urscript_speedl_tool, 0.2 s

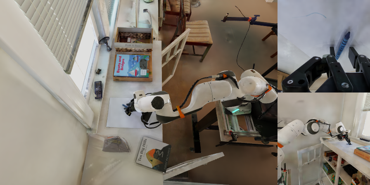R -75 1007 406, -52 82 26, -44 1 -90, 30. Camera 1024, 0 89 46, 100 -1 0

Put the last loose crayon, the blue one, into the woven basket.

speedl(in_tool([-0.002, 0.002, 0.007, 0.00, -0.01, -0.01]), a=5)
rq_move(176)
